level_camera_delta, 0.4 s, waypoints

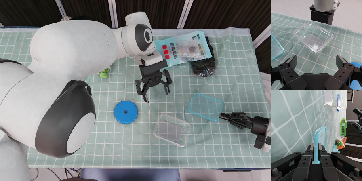R 403 798 192, -80 45 40, -40 -89 20, 8. L 102 727 255, 29 64 -72, -93 0 -37, 85. Camera 837, 2 93 36, 100 -2 0

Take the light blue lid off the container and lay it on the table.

R500508500500500502492 L500501501501500500500
